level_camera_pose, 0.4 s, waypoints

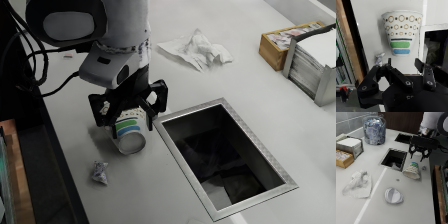R -70 574 566, 0 100 0, 95 0 31, 67. Camera 653, 0 68 73, 100 0 0
R483644391500600500595500531067

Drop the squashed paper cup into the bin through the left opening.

R480654398500600500595500531067
